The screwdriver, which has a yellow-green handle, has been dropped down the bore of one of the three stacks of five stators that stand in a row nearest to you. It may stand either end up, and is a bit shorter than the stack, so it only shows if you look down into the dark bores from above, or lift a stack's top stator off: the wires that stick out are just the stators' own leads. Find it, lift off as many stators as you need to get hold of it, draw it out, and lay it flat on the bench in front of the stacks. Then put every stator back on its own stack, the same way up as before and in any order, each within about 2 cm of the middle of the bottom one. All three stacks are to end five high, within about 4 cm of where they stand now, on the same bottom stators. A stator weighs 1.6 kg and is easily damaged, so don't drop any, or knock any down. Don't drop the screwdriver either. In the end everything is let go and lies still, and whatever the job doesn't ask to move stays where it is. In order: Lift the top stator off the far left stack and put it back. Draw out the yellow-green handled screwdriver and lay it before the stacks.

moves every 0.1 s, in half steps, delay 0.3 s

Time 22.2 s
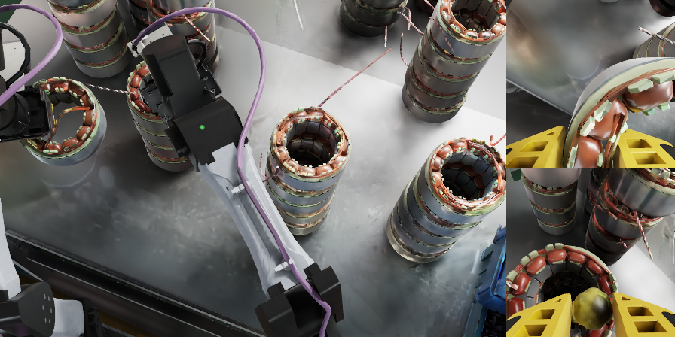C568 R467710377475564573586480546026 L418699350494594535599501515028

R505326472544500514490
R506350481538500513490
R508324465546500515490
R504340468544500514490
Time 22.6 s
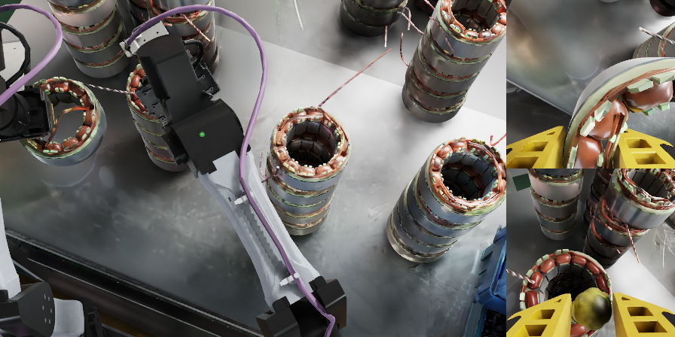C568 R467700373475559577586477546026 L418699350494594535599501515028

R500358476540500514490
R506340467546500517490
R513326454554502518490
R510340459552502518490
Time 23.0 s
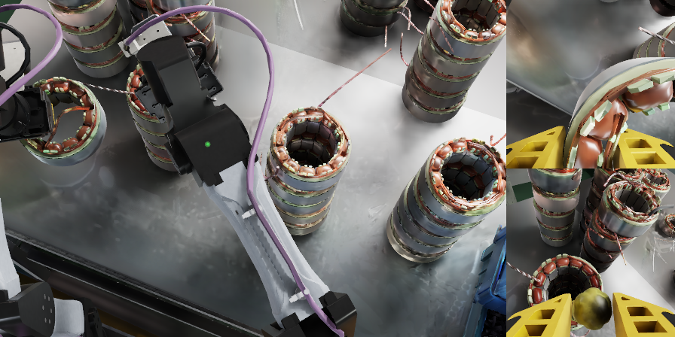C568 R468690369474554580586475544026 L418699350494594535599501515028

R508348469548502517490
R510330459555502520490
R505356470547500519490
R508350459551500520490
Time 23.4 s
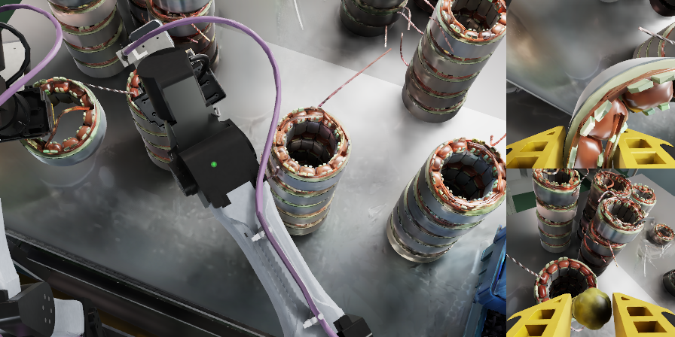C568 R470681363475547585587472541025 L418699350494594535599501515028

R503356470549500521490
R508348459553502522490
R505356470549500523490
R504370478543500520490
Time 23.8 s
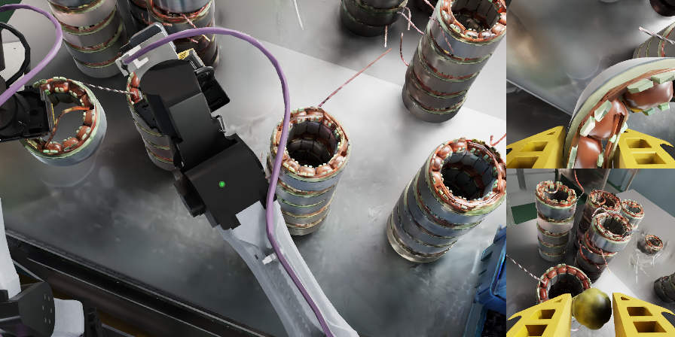C568 R471676359475540588587469539025 L418699350494594535599501515028

R505380487539500521490
R502392490535502519490
R502394490535500519490
R502394490535500519490
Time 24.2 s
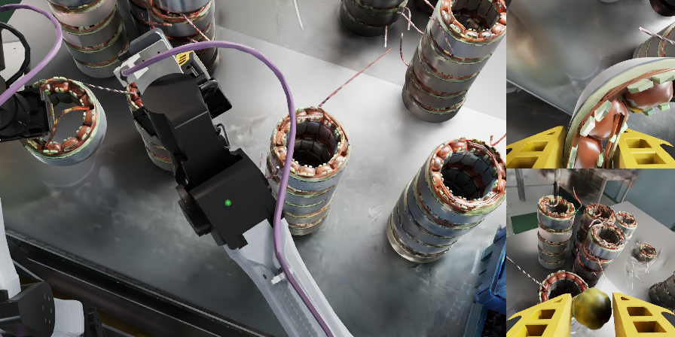C568 R472671356474535590587469538025 L418699350494594535599501515028

R502398490533500518490
R501410492529500518490
R498434498524500515490
R495458505516500511490
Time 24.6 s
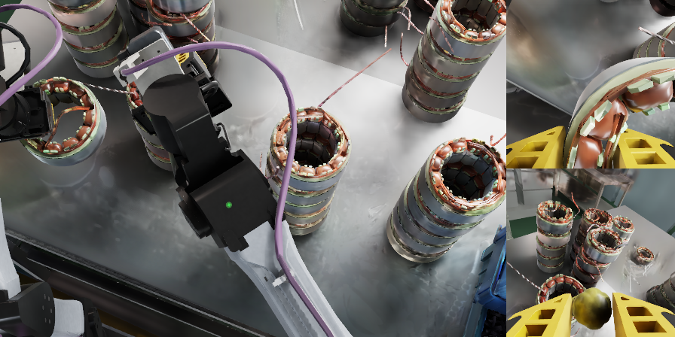C568 R472666355473530592588468536025 L418699350494594535599501515028

R494480509509500506490
R494494509
R495502507
R495504507
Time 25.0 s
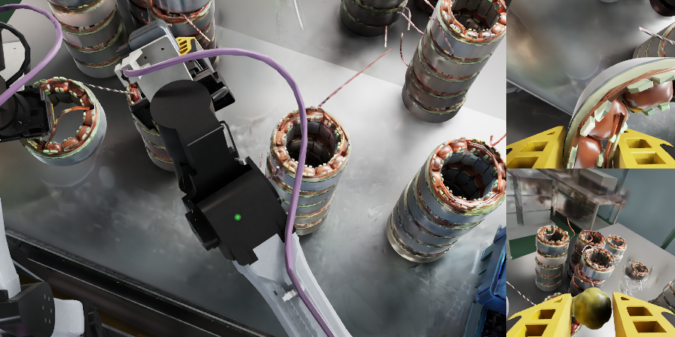C568 R472657354472519594590470533025 L418699350494593535599501515028

R495508507
R495510505
R495510505
R495508505
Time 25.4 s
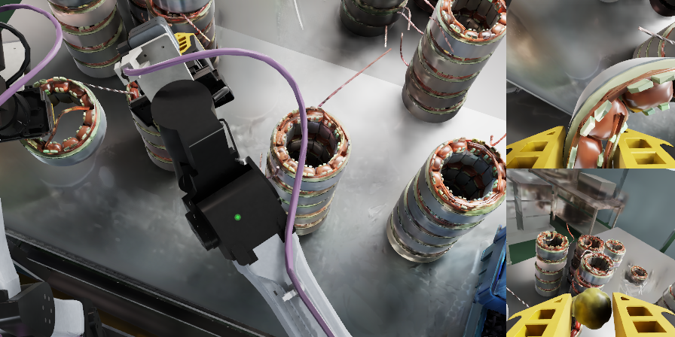C568 R472656355472518594590470532025 L418699350494593535599501515028

R497508506
R497508506
R497504504
hold
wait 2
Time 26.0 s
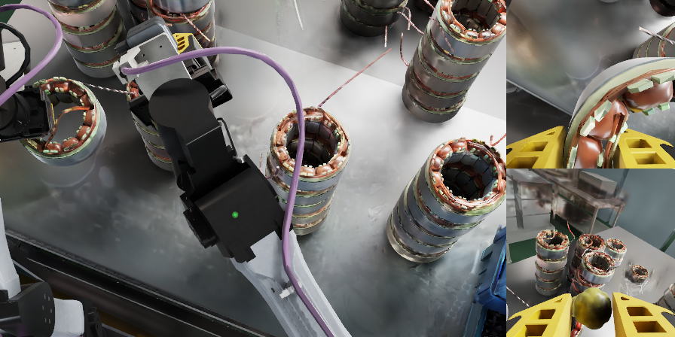C568 R472658355472519594590470532025 L418699350494593535599501515028

hold
hold
hold
R515492474496496491490
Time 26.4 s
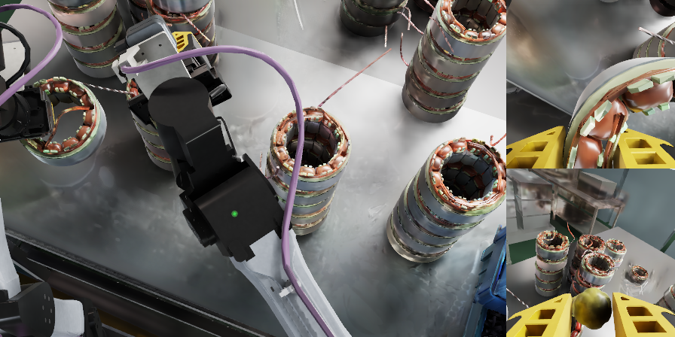C568 R472657355472518594590470532025 L418699350494593535599501515028

R528482448493494482490
R528482446493492482490
R536486425488490475490
R542488406483486472490
R539488408484486475490
R536510405479484472490
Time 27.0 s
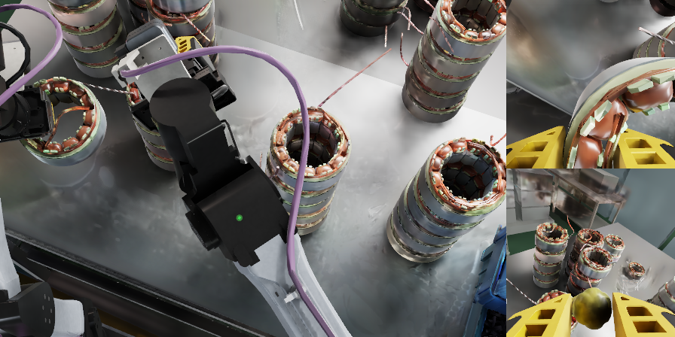C568 R474657352473524593587464535025 L418699350494593535599501515028

R531540408471482468490
R521546429474484475490
R514564435470486474490
R511576439468486474490
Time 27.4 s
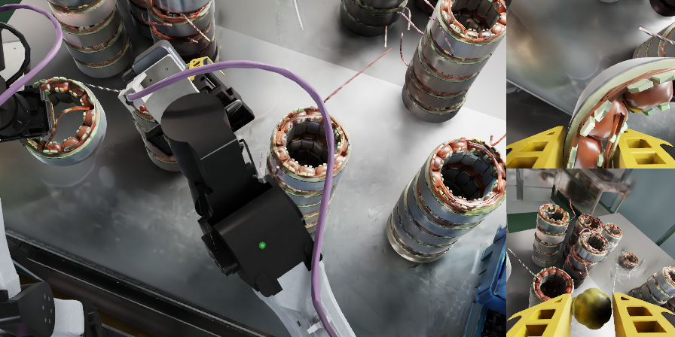C568 R479657342474535590580456540025 L418699350494593535599501515028

R511570443470488476490
R512582445466488473490
R514592448464488473490
R513588454466490475490
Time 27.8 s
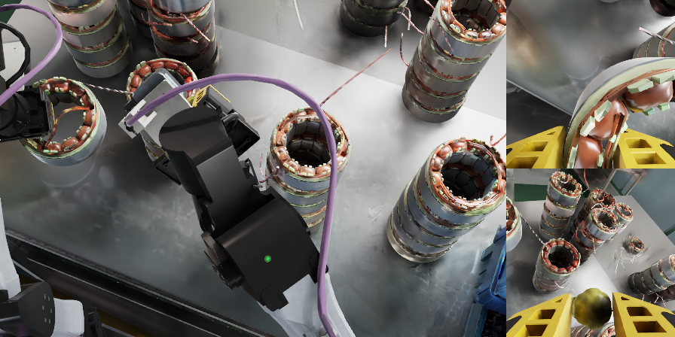C568 R480665336475548584573452549025 L418699350494593535599501515028

R515598454464490473490
R515600454462490473490
R514594458466490475490
R516598458462490473490
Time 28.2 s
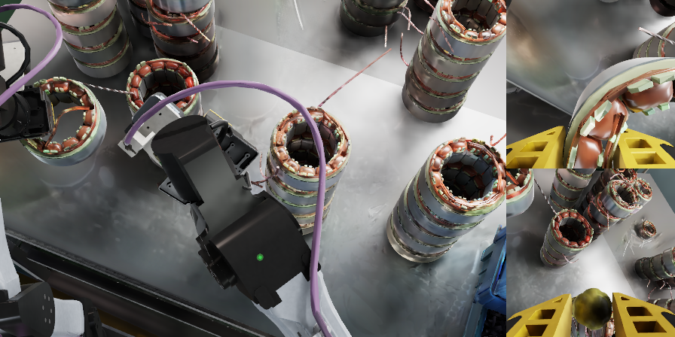C568 R481675332479561577566451557025 L418699350494593535599501515028

R518606459461490470490
R515596462464490473490
R517610462459490468490
R521618463456490465490
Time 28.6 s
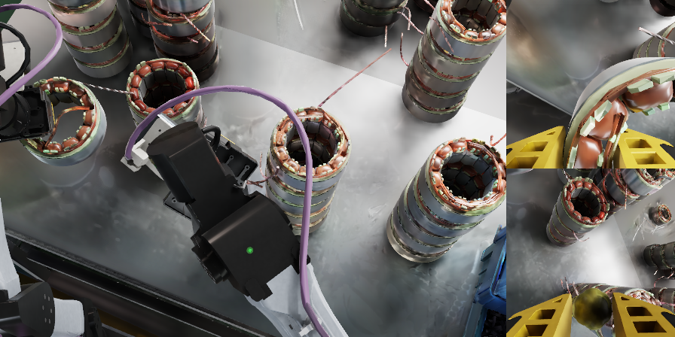C568 R483685329484571569559451564025 L418699350494593535599501515028

R520606467459492468490
R527614464458492466490 L516502513500504500490
R532616461456492465490 L530504526
R534602461459494468490 L529504528500504500490
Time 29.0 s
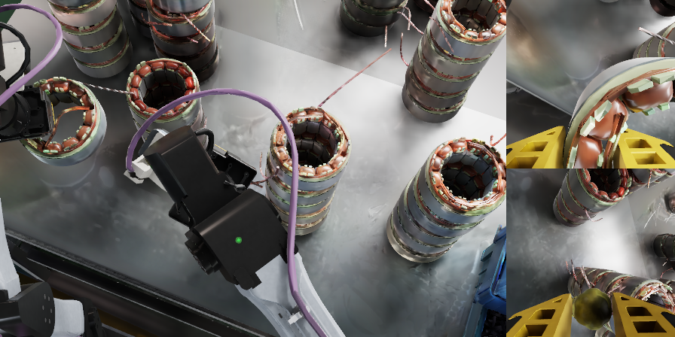C568 R484696327492580559551453572025 L418699350494593535599501515028

R538602460457494468490 L545508545500504498490
R542604459458494466490 L551508554502504498490
R544600457458494466490 L553506556
R547606456456494463490 L558506562503502496490
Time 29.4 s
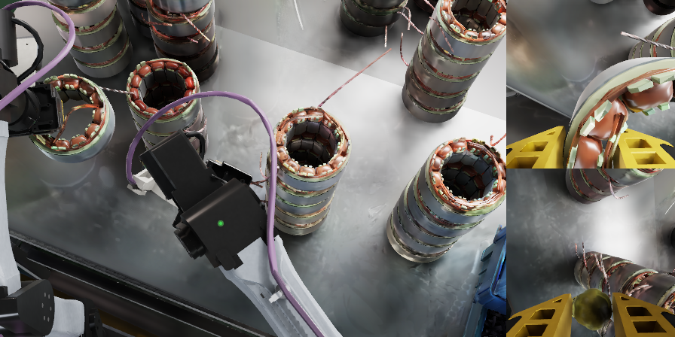C568 R485706326499587549544456579025 L423700353495594535599502510028

R551608455456496461490 L557504563502502498490
R553602455458498464490 L549502556
R557602454456498461490 L553504556504500501490
R559600454457498459490 L555504555504502501490
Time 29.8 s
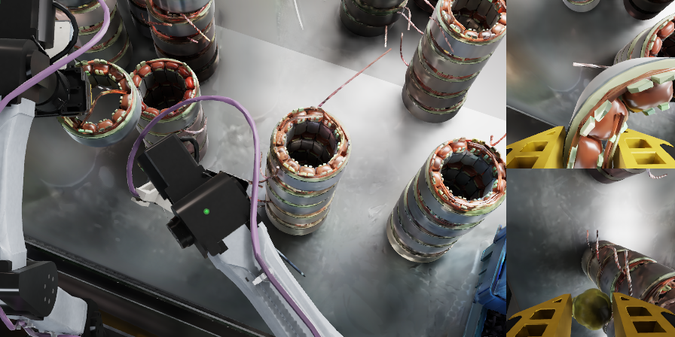C568 R487718324508592538536462585025 L433701362498594535600501504028

R561594454459498460490 L548502549
R564598451455496457490 L550502550504500501490
R569600448455496455490 L546504547502500502490
R566588449457496457490 L537502539
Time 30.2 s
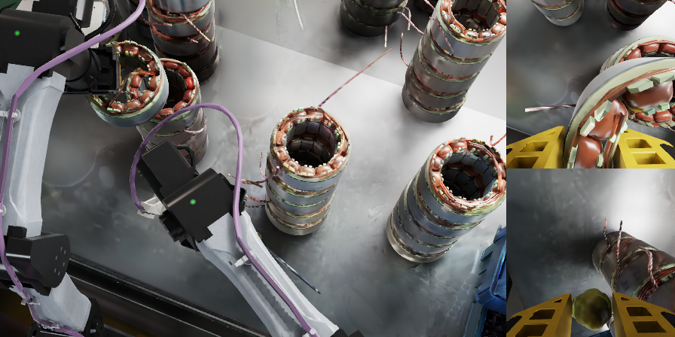C568 R489730322517595527530469590025 L443703371500594535600500499028

R569592448455496457490 L522512522495498503490
R566592449455496457490 L506524501487496504490
R567584447457496457490 L496524489485496503490
R569588448457494457490 L493526484485496503490
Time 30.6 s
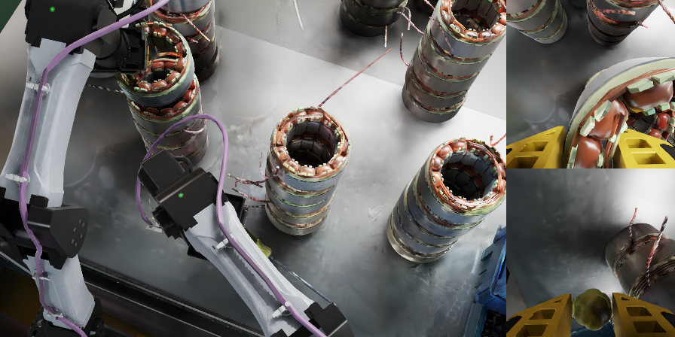C568 R492743320529594516524477594025 L451704380502593537600499496028

R569586448457494457490 L491526480483496503490
R566578449459494460490 L492526476483496503490
R562578452464494465490 L493532474481496503490
R560576452467494470490 L491540470479496502490
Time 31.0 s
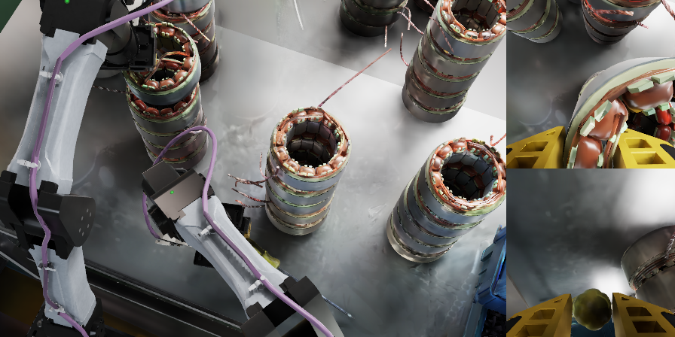C568 R495756318541591505519487597025 L452708381501594533600500496028

R555570455474496477490 L492546468477496504490
R548568460479498484490 L492548468475496502490
R541548465482500487490 L493534472482496501490
R538530468482502489490 L493526474484496501490
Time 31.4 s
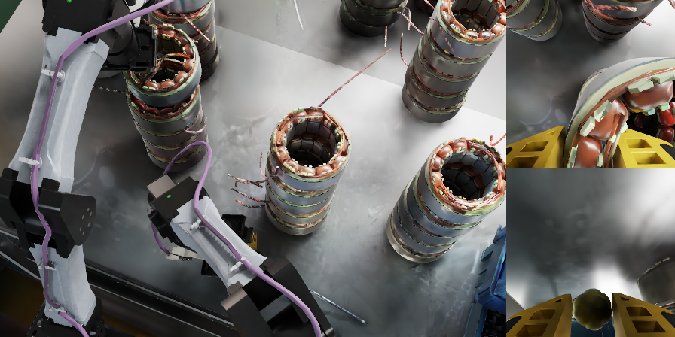C568 R498767316549587499514493599025 L451711381500596529600501496028

R536518468482504489490 L493524474484496501490
R539514466482504489490 L493524474484496501490
R539514465482504487525 L495524475484496501529
R539514465482504487525 L493524474484496501529
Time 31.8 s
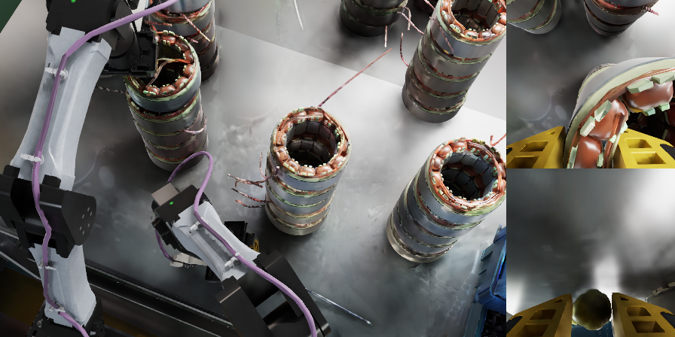C568 R499772315549587499513494599025 L451712380500596528600501496028

R535510466482504489521 L493526474484498501524
R528504471484502489500 L481536462476498510500
R518498477487500492500 L477544459473500513500
R514494480491500494500 L479544461473500513500
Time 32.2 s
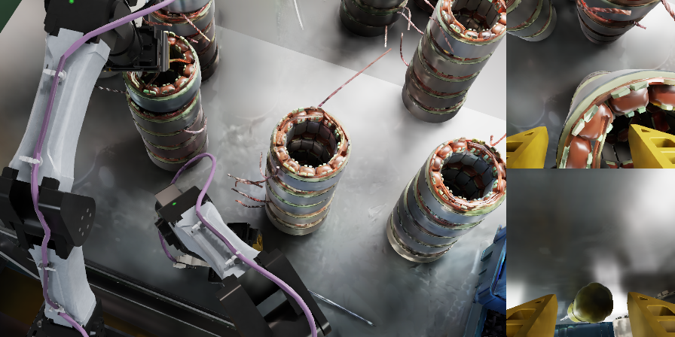C568 R501774314551586496514496599048 L454709382505594534600495497056

R511492482491500494500 L482534466477500512500
R506466487494500497500 L485502469488500510500
R501440492498502500500 L486476475498500510500
R499416494502514511508 L489444480513500508500
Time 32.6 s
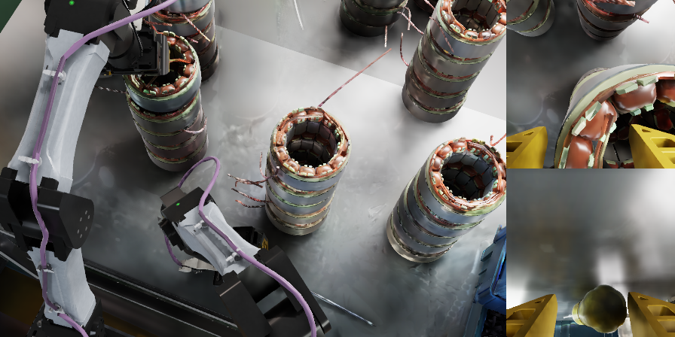C568 R503774312553584493515499599048 L453712381504595529600496498056

R492396497510526522508 L491412484525500507500
R486384497518538534513 L491396460531500506500
R485380495521548539509 L492390433532500504500
R481396492520546536511 L495402418528500505500
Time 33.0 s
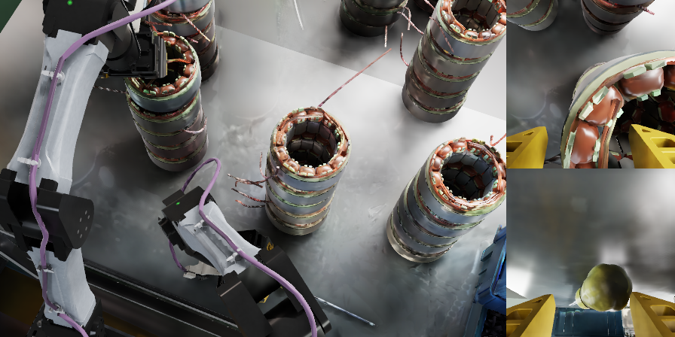C568 R506769309555583487517505598055 L452709379503595531600498498056

R479414490516544533506 L493426417521500506500
R479440492514532525500 L492466446509498508500
R478456498512522521500 L493496472499496508500
R477466506513514517500 L495510493495496507500
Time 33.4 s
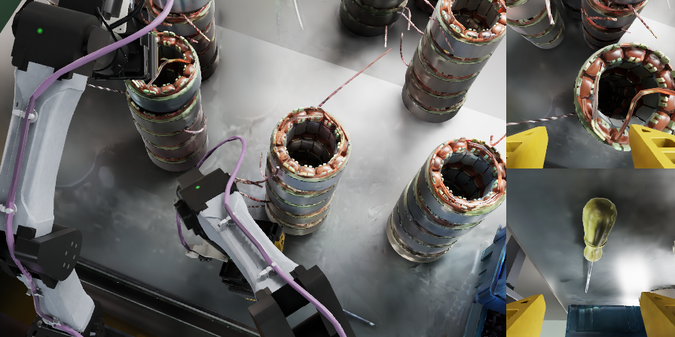C568 R506756308541590483535502594069 L451691369505587549600497496056

R478470510514510515500 L497514495495498507500
R480468511514510515500 L498512498495498507500
R481468513514510513500 L498512498495498507500
R484472511512508512500 L498510498497500506500
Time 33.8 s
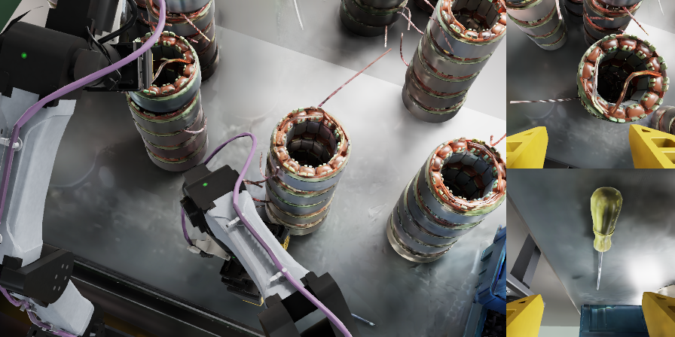C568 R506754306538590480540503592069 L451689366504586550600497497056

R488480508509504508500 L498508500
R495494503 L500508502
hold
R500504502
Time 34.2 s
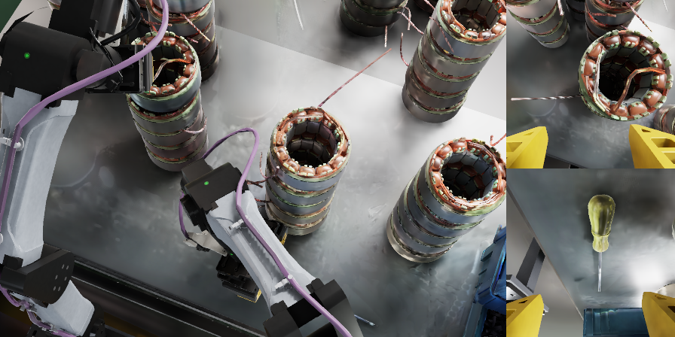C568 R504750308532593484543500590069 L450690366502587549600499498056

R500504502
R500504502
R500504502
R500504502
R500504502
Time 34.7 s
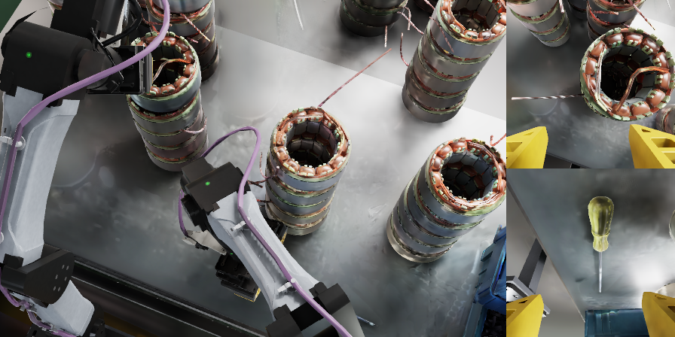C568 R504750308532594485544500590069 L450691366501587549600500498056

hold
hold
hold
hold
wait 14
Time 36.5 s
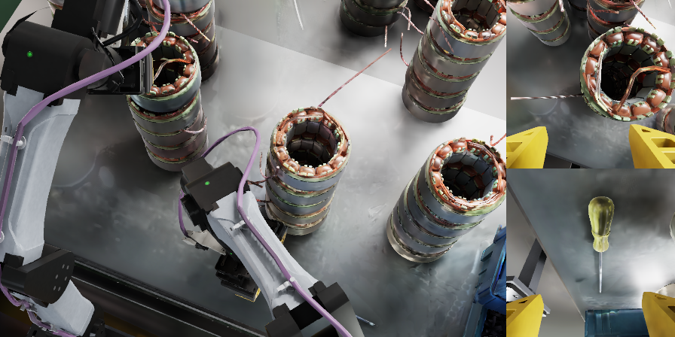C568 R504750308532593484544500590069 L450691366501588548600500498056

hold
hold
hold
hold
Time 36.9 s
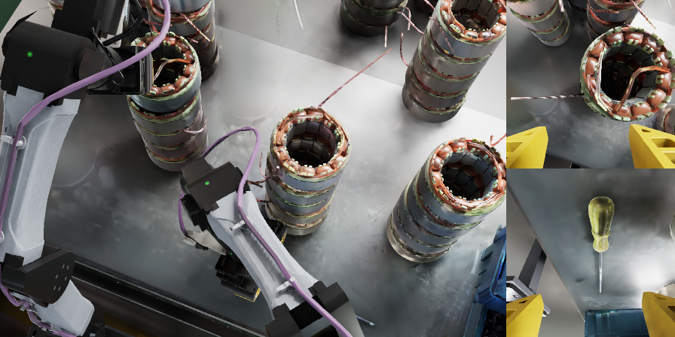C568 R504750308532593484544500590069 L450691366501588548600500498056

done
